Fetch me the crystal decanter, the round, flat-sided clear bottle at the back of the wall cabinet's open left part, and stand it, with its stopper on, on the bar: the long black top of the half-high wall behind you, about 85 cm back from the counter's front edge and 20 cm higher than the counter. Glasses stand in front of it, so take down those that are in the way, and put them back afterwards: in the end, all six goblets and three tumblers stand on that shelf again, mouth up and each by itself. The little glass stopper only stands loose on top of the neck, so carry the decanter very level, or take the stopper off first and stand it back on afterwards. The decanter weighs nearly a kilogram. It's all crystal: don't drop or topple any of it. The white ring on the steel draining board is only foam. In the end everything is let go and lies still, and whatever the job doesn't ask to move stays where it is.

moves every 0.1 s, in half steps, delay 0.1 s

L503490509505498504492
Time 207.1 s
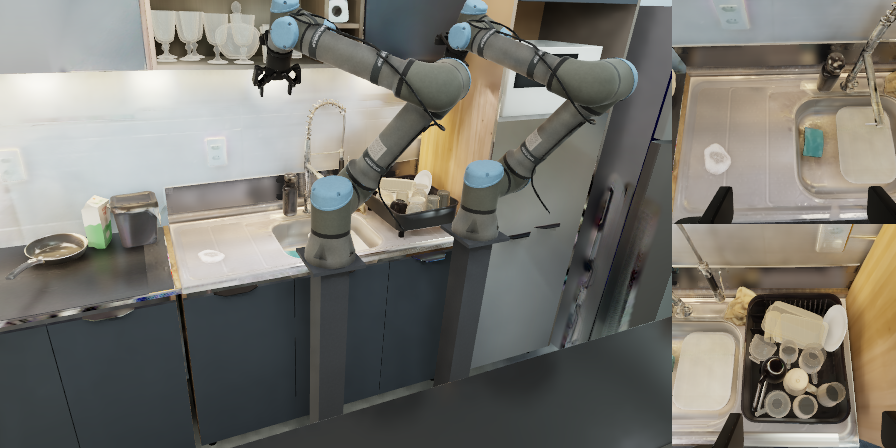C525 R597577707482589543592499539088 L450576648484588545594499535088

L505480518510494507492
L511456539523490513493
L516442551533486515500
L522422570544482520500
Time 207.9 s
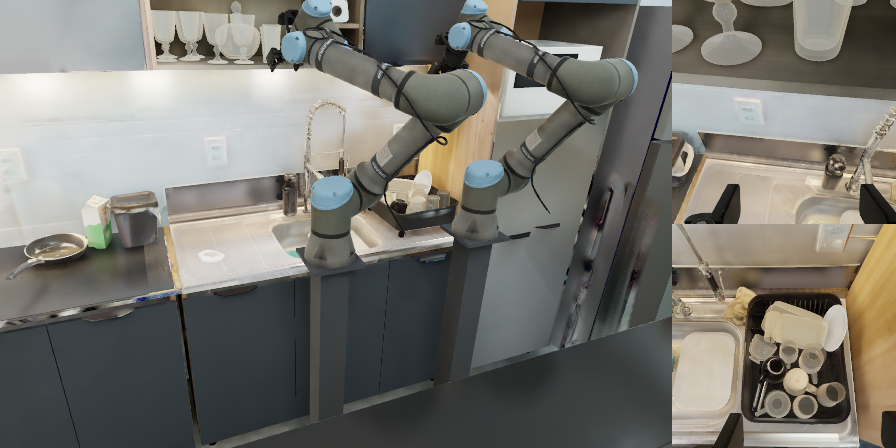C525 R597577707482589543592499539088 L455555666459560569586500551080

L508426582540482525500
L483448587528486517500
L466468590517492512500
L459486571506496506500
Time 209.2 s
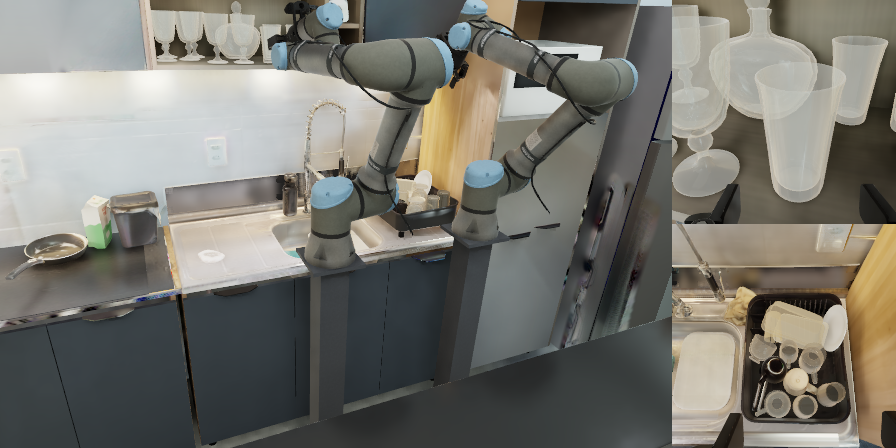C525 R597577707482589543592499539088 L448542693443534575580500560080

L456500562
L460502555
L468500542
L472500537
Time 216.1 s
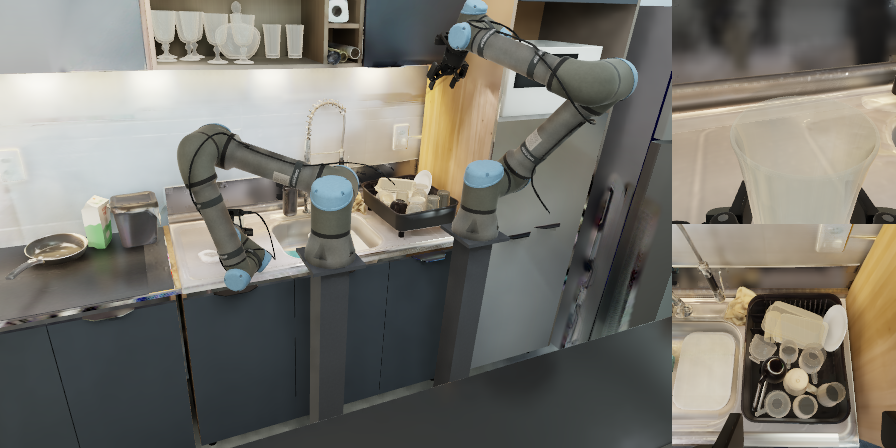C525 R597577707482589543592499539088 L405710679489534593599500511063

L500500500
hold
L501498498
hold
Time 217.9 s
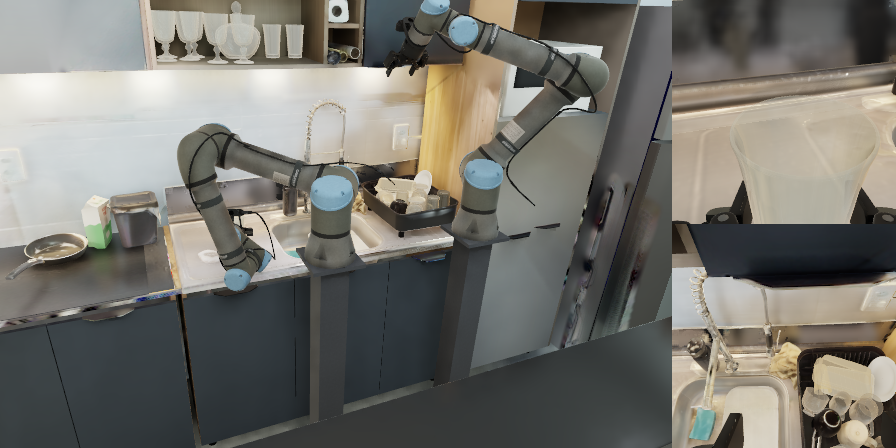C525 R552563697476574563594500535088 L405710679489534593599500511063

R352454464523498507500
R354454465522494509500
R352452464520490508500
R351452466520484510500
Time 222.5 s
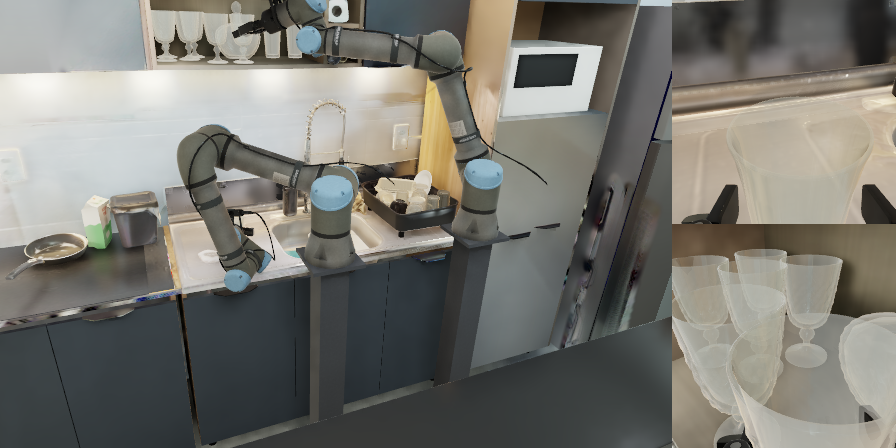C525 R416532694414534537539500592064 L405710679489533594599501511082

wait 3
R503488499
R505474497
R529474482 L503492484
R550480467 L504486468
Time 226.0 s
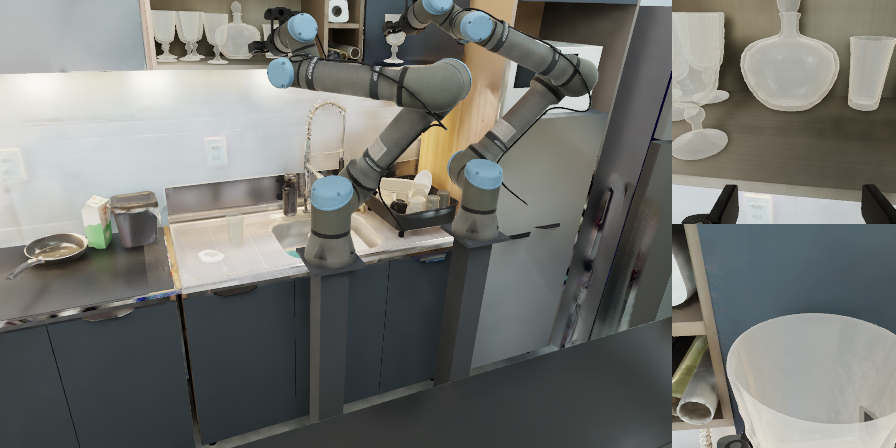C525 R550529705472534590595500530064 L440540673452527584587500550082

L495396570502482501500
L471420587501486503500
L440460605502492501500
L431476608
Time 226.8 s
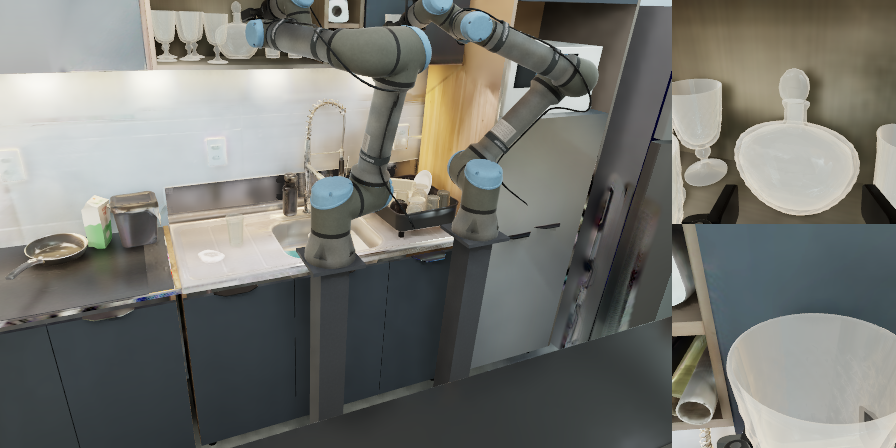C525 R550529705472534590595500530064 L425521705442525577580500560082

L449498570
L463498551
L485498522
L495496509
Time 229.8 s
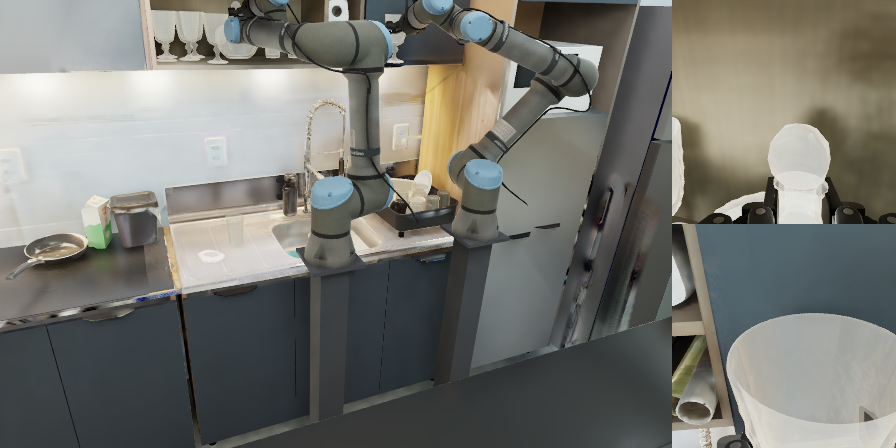C525 R550529705472534590595500530064 L406521730442525577580500560030

L500498500500500500470
hold
hold
hold
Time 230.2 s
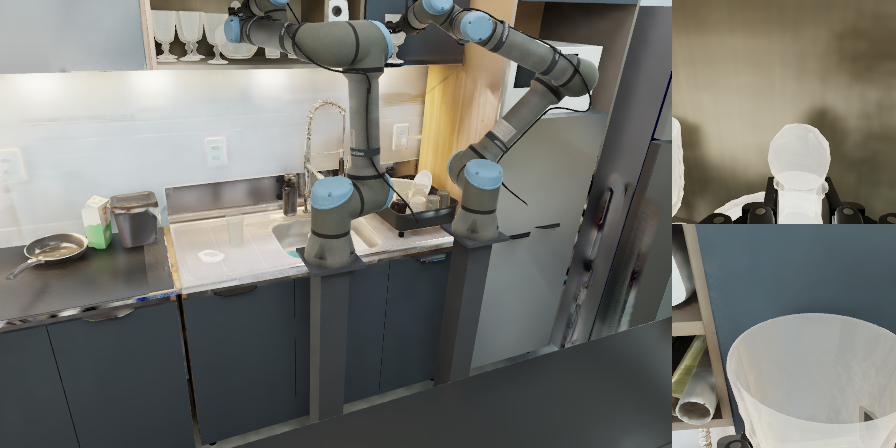C525 R550529705472534590595500530064 L406520730442525577580500560030

hold
L500490500
L501480498
L510478487
L518484474
L538490453
L546494441
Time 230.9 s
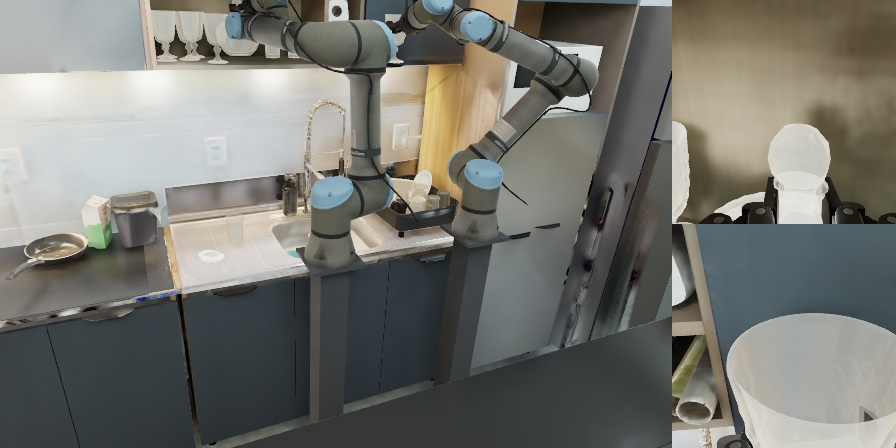C525 R550529705472534590595500530064 L408517727442525577580500560030

L562498423
L566496416
L571496407
L571496407
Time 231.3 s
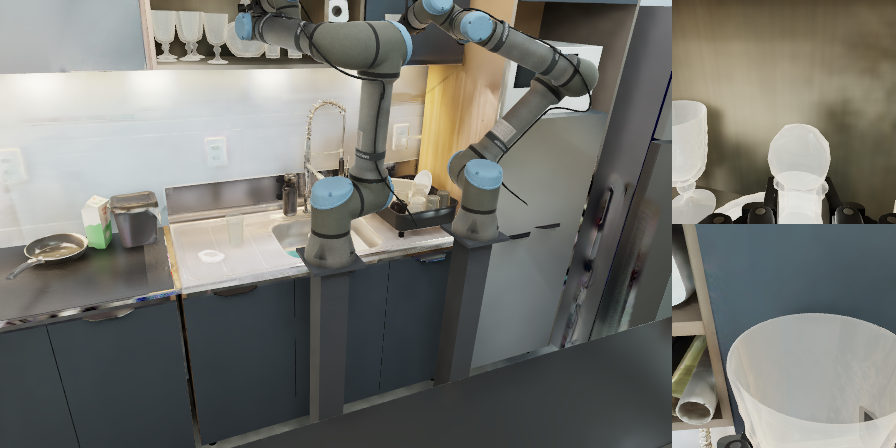C525 R550529705472534590595500530064 L419517714442525577580500560030

L571498405
L573500406
L572498403
L572498403
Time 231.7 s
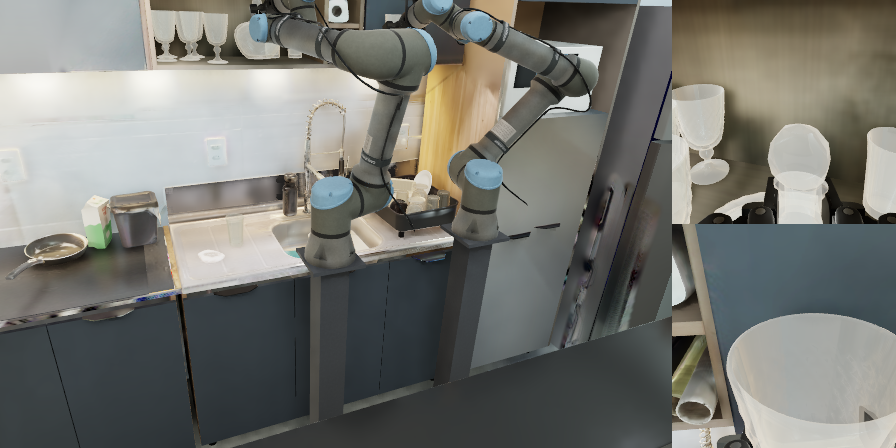C525 R550529705472534590595500530064 L432517697442525577580500560030

L566498408
L565500413
L554500427
L546500439
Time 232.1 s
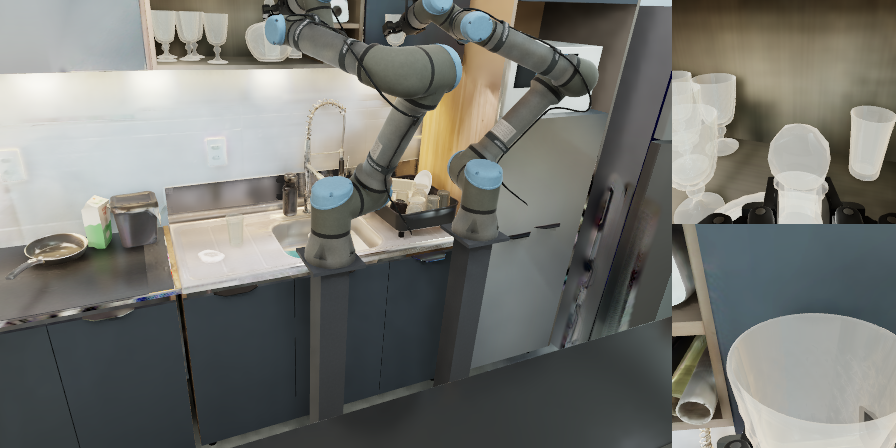C525 R550529705472534590595500530064 L444517681442525577580500560030

L530500459
L522502471
L510502487
L504502493
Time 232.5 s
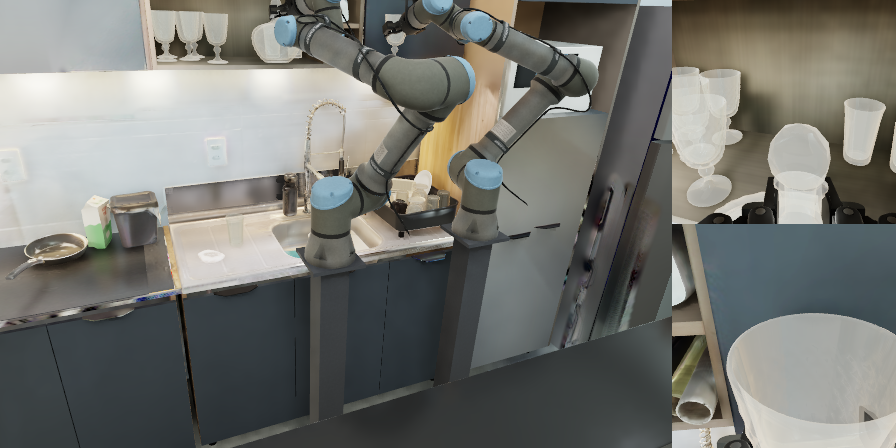C525 R550529705472534590595500530064 L449517673442525577580500560030

hold
hold
hold
hold
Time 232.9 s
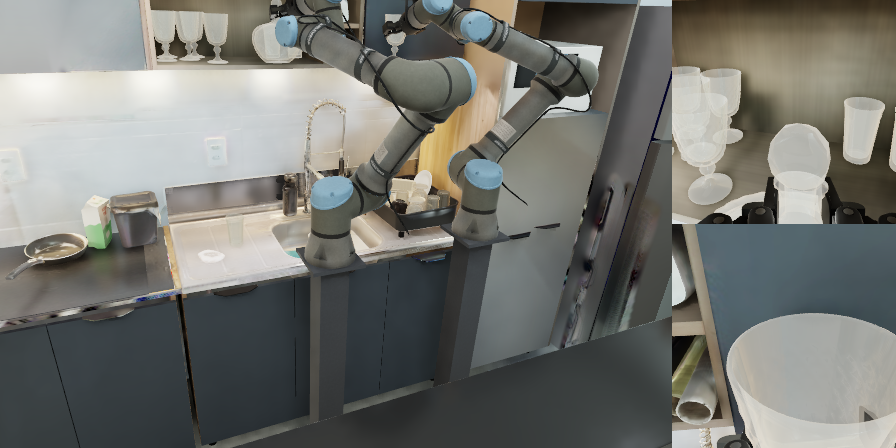C525 R550529705472534590595500530064 L449517673442525577580500560030

L492502493500498500490
L481502488500496500490
L460506473500490500490
L447508462500486500490
L424512443500478500490
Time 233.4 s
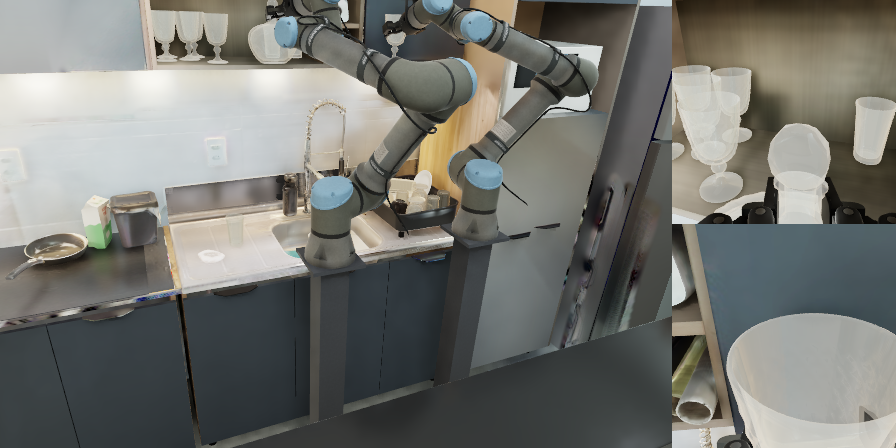C525 R550529705472534590595500530064 L445517670439525575578500563030

L410514432500474500490
L394520410500468500490
L387522400500466500490
L385524385500460500490
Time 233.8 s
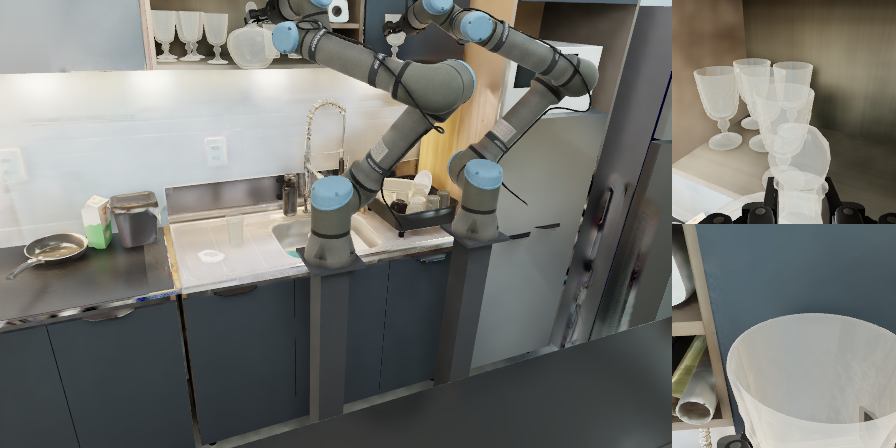C525 R550529705472534590595500530064 L428520657427525564566500575030

L389528380500460500490
L400530370500458500490
L406532364500458500490
L418532359500456500490
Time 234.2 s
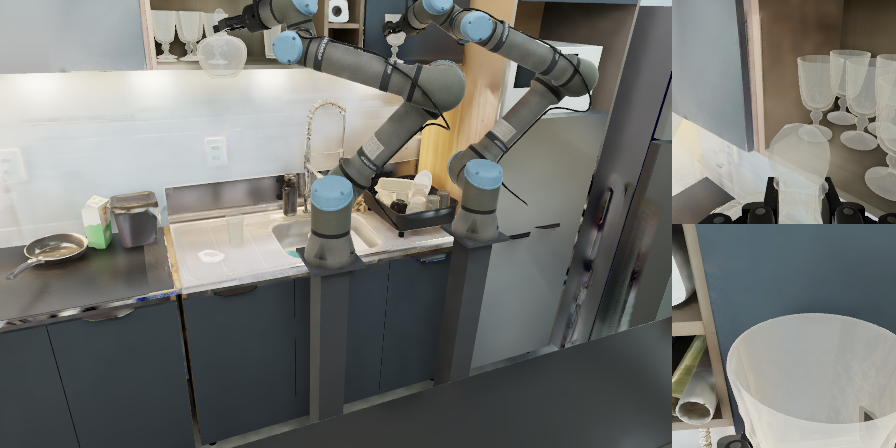C525 R550529705472534590595500530064 L409526634414526544545500589030

L424536353499456502490
L440538349499456502490
L449540346500456500490
L465540344500454500490
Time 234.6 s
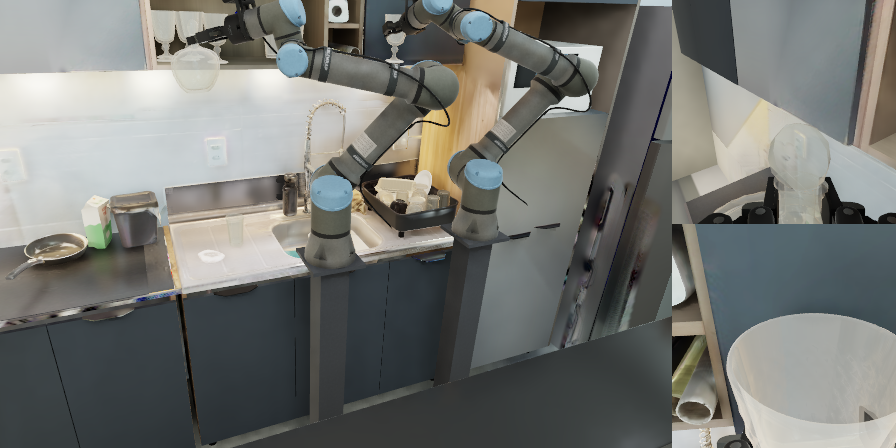C525 R550529705472534590595500530064 L396533608405525518519500598030

L472540341500454500490
L487542339500456500490
L496542338500458500490
L508544339500458500490
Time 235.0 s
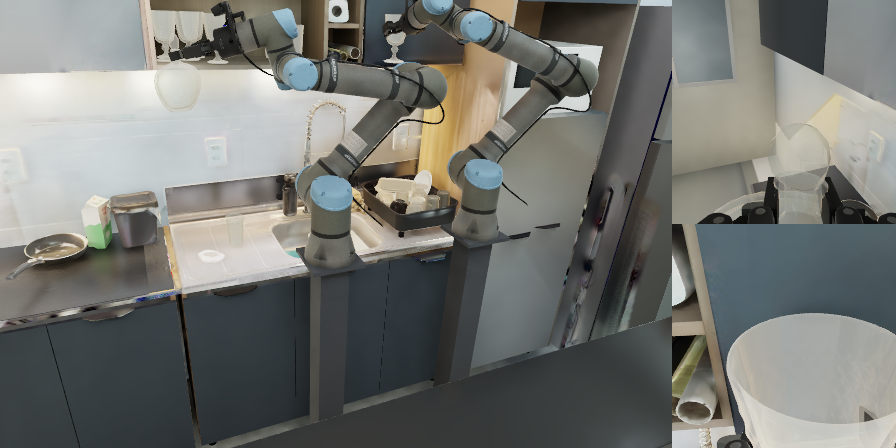C525 R550529705472534590595500530064 L391540579404526491491500600030

L514544341499460502490
L524544342499460502490
L528544341500462500490
L536544344500462500490
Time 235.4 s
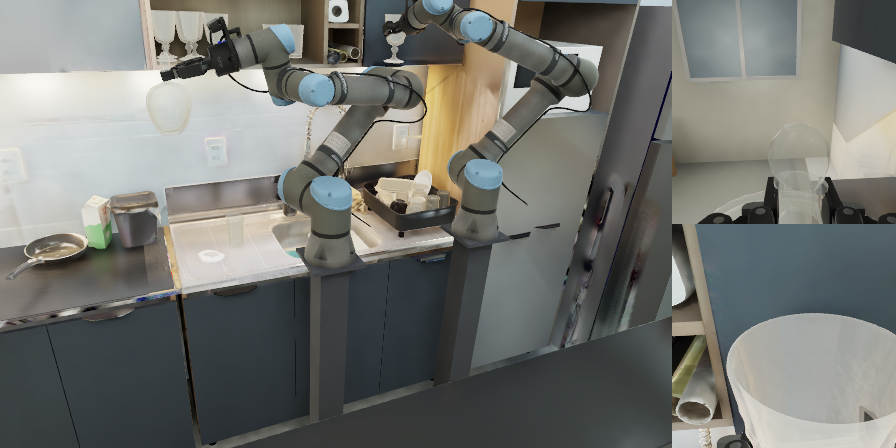C525 R550529705472534590595500530064 L394548550409525467466500594030

L540546345500462500490
L547548349500464500490
L549548350500466500490
L555548350500468500490
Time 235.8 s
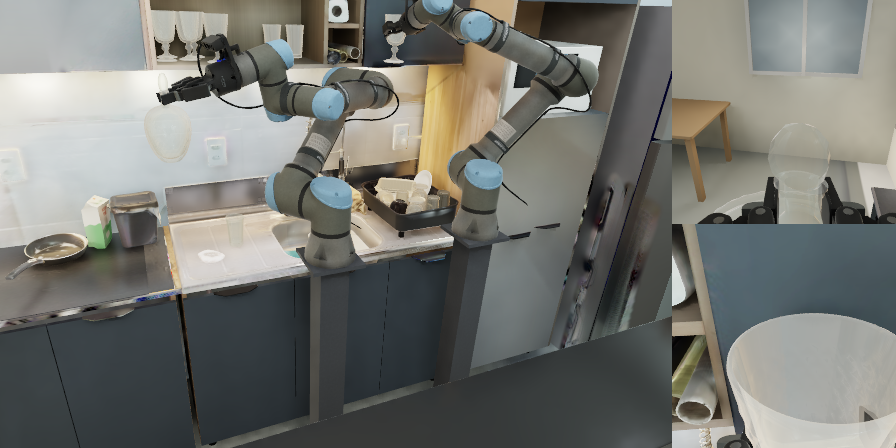C525 R550529705472534590595500530064 L401557522419526447445500583030

L558548353500468500490
L566550355500468500490
L568550356500470500490
L574552357500472500490
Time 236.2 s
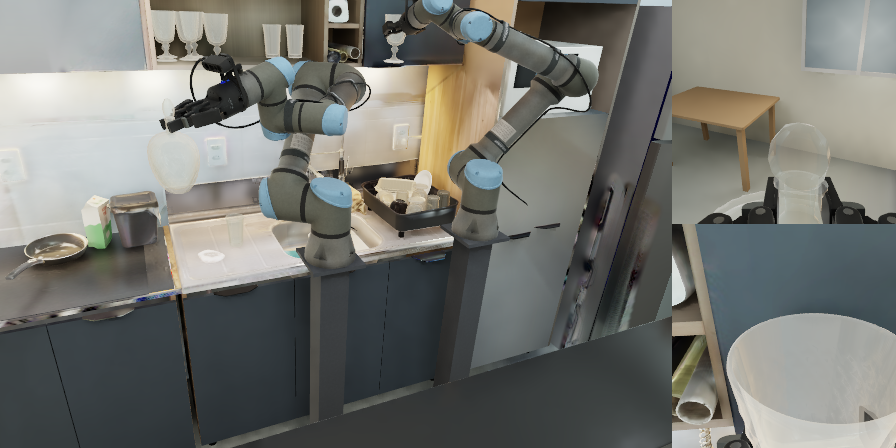C525 R550529705472534590595500530064 L412566496432525432429500571030

L575550360500472500490
L580552364500474500490
L584550365500474500490
L589552369500476500490
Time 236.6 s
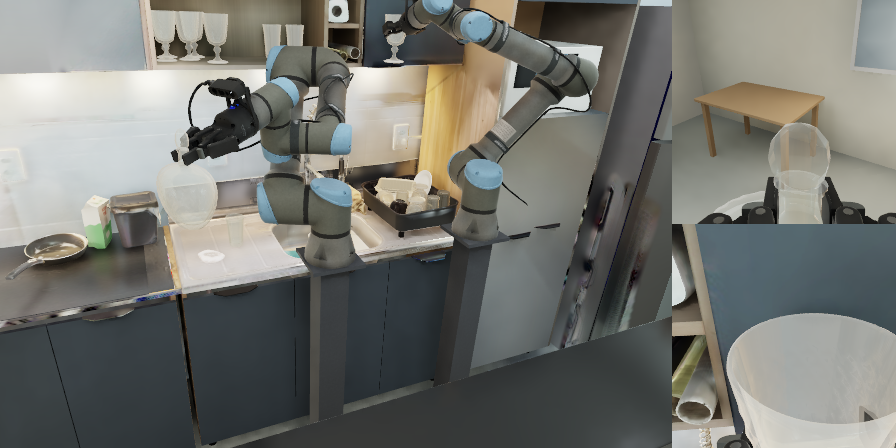C525 R550529705472534590595500530064 L426575470444525421418500557030

L590552371500476500490
L596552375500478500490
L597548375500480500490
L601548376500480500490
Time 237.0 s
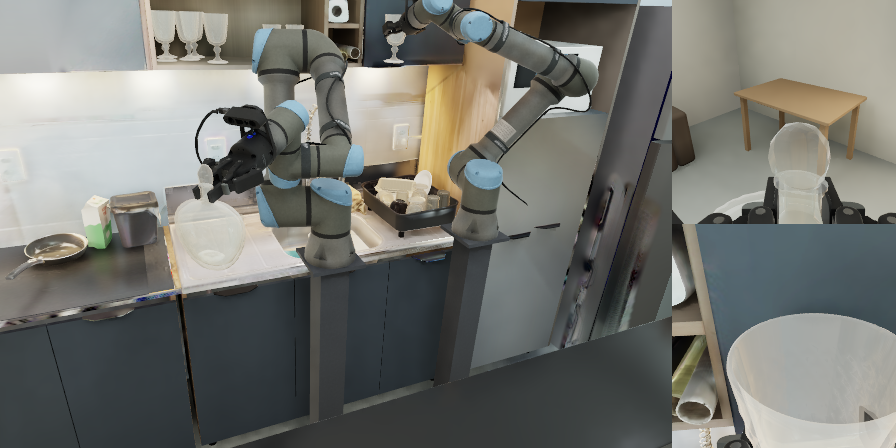C525 R550529705472534590595500530064 L443584447456525414411500545030

L603548379500482500490
L606550382500482500490
L610550383500482500490
L611548386500484500490
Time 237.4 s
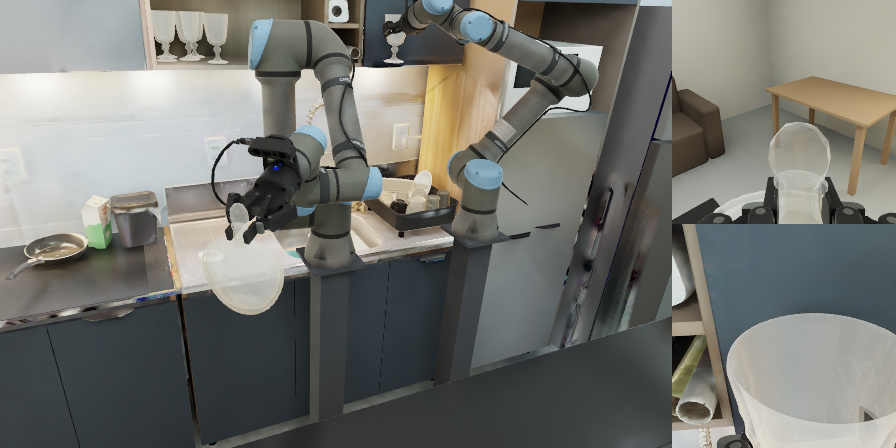C525 R551529705472534590595500530064 L461593426467525409406500534030

L614548389500484500490
L613550393500486500490
L610554396500486500490
L606562401500488500490
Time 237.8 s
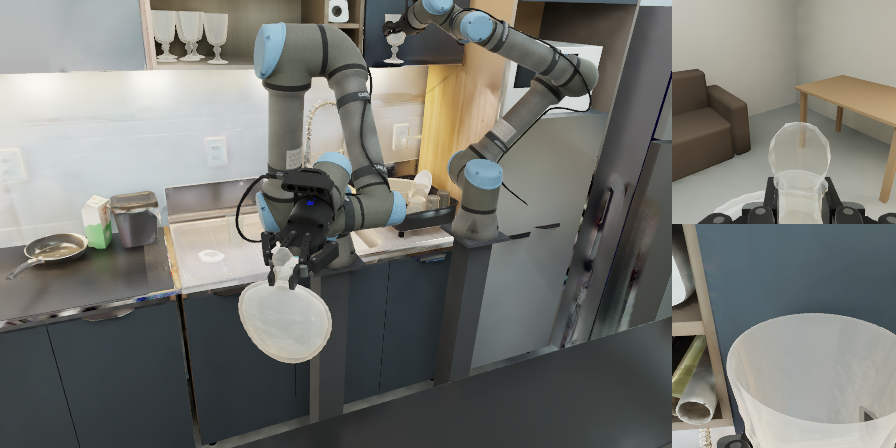C525 R551529705472534590595500530064 L482602406476526406403500525030

L600568408500488500490
L591582417500490500490
L580588424500490500490
L562598442500492500490
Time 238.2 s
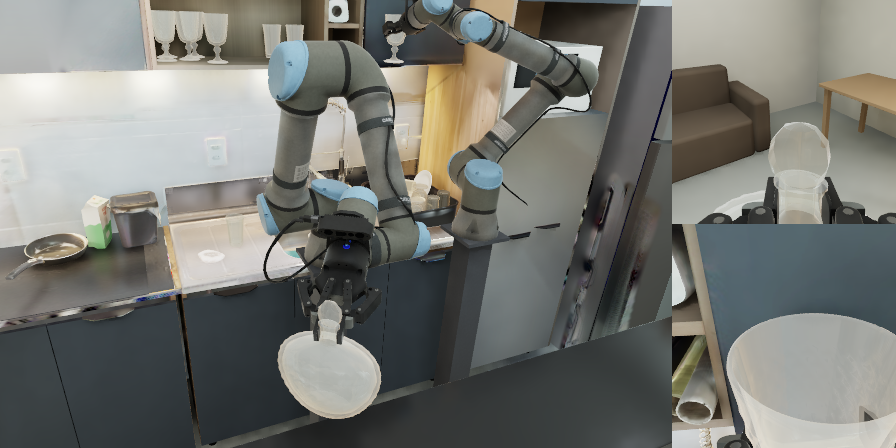C525 R551529705472534590595500530064 L499615389482526405402500518030

L550600453500494500490
L532592472
L522580482
L509556492
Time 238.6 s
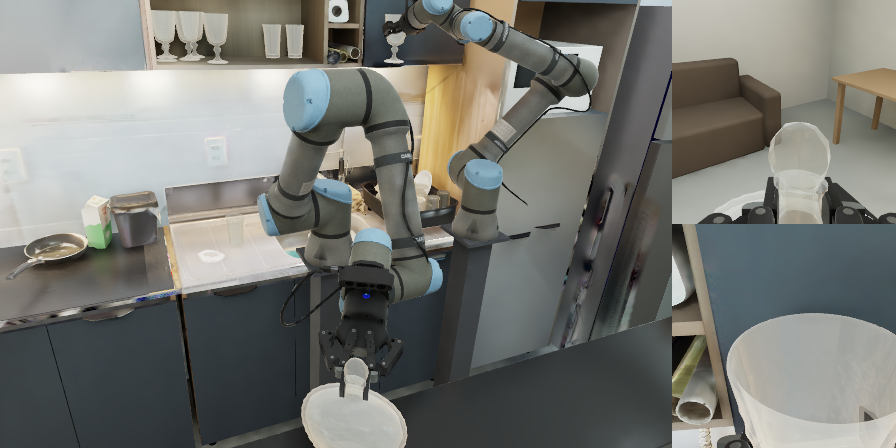C525 R551529705472534590595500530064 L507632382486526405401500515030

L506540495
L501518498
L500508500
hold
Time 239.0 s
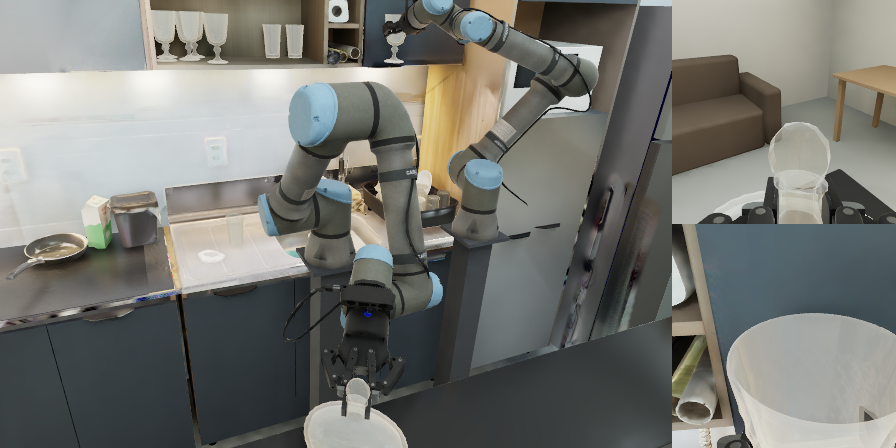C525 R551529705472534590595500530064 L508639381485526405401500515030

hold
L500502500
L500504500
L500506500
L500504500
L500504500
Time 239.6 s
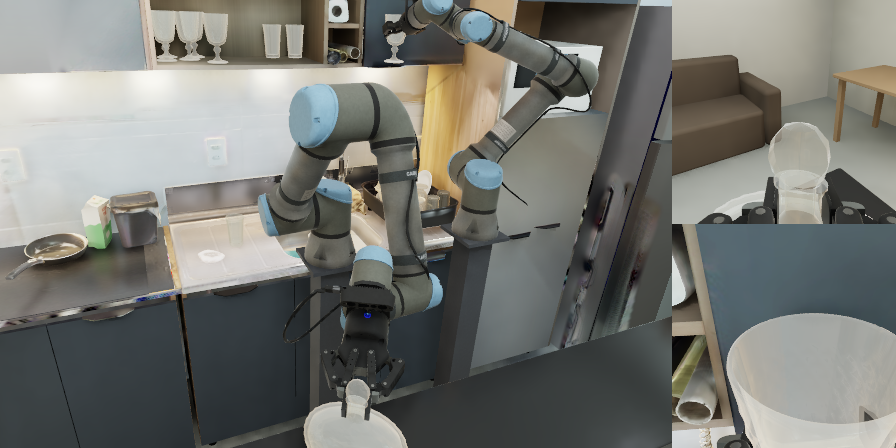C525 R551529705472534590595500530064 L508640381485526404401500515030

L500506500
L500506500
L501506498
L501504498
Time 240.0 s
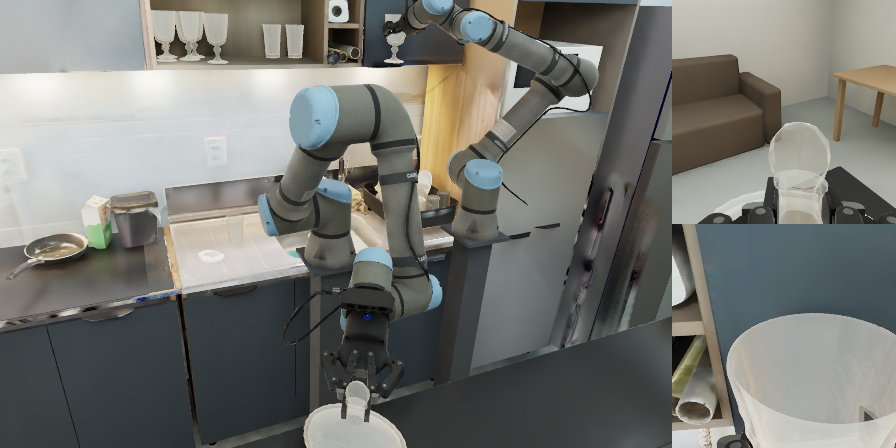C525 R551529705472534590595500530064 L508641381485526405401500515030

L501506498
L500506500
L500500500
hold
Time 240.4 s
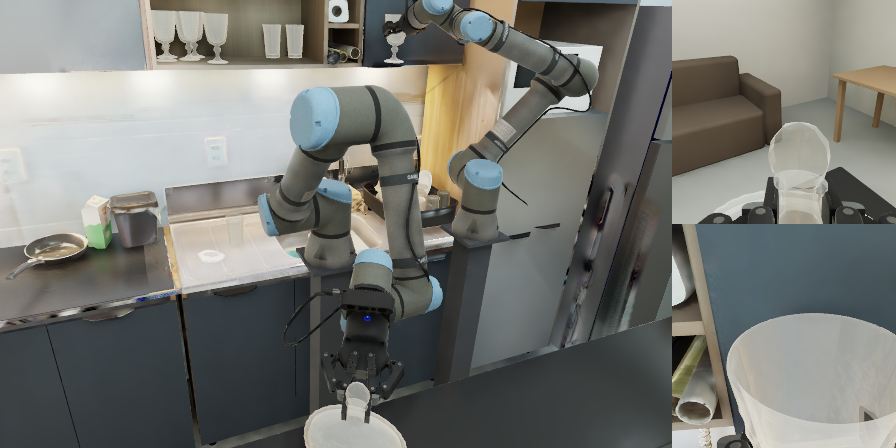C525 R551529705472534590595500530064 L508641381486525404401500515030

hold
hold
hold
R483500493
R469500486
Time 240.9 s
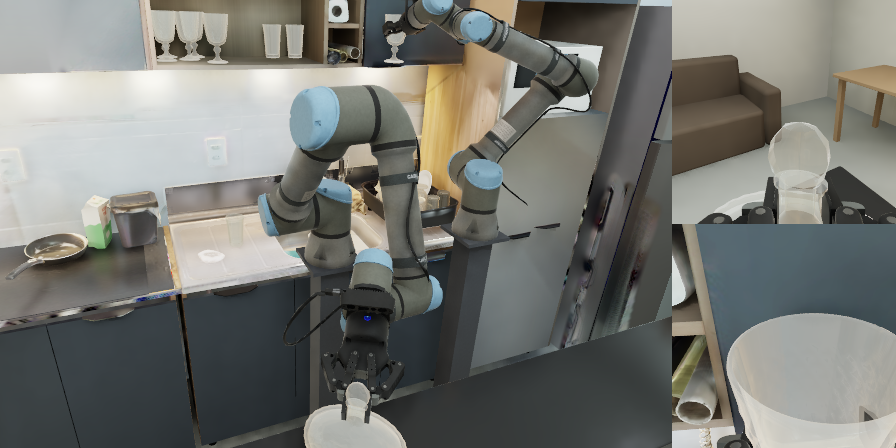C525 R550529705472534590595500530064 L508641381485526404401500515030

R432500470
R409500463
R375502451500494500490
R362502446500490500490
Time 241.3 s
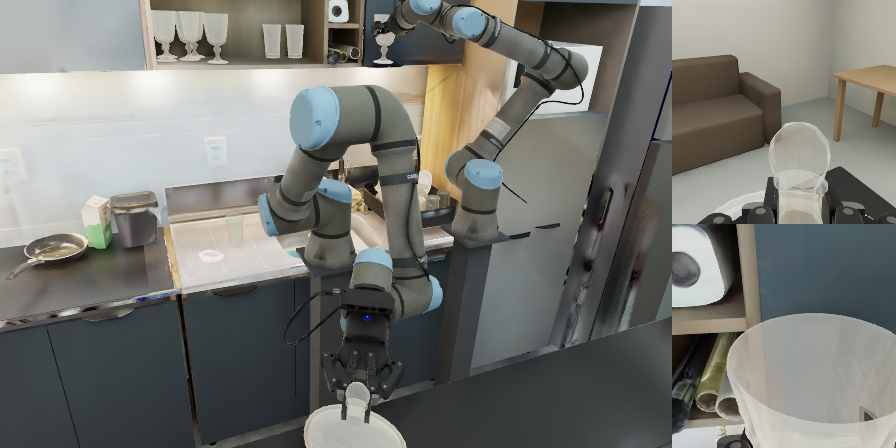C525 R538530700472534590595500530064 L508641381485526404401500515030

R348500442500484500490
R348500444500480500490
R347498446500474500490
R346500448500470500490
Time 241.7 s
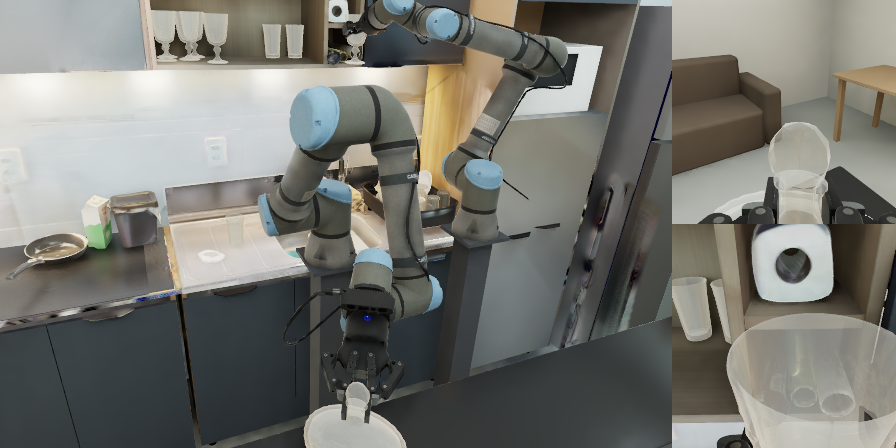C525 R512530691463534586592500539064 L508641381485526404401500515030

R344498449500464500490
R343498451500460500490
R342496455500452500490
R342496457500448500490
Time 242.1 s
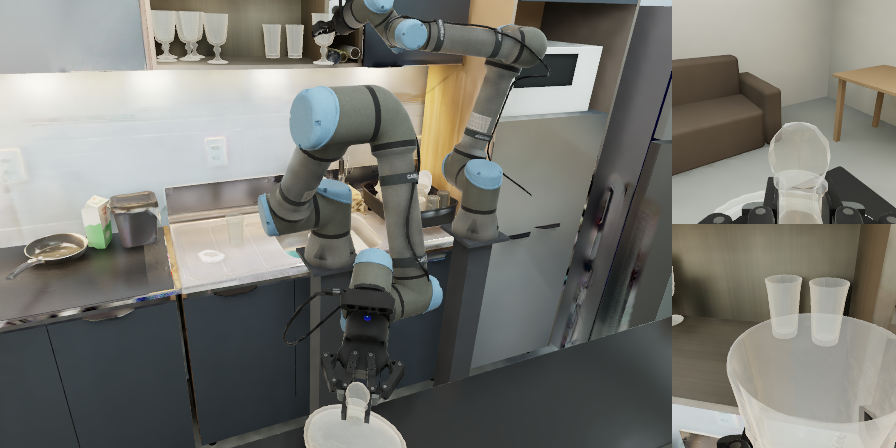C525 R484529682444534576581501559064 L508641381485526404401500515030

R342496468500444500490
R344496477500442500490
R348496509500454500490
R351496535502468501490
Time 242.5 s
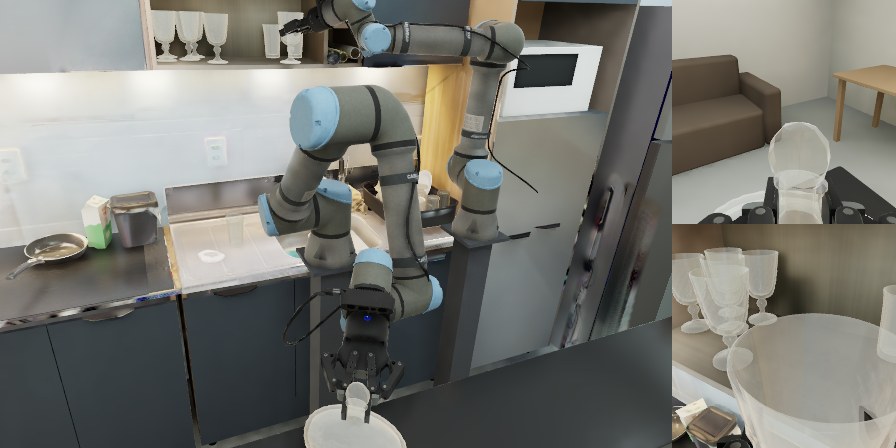C525 R455529676422535552556501583064 L508641381485526404401500515030

R360498567500486500490
R369500579
R388500576
R403502564
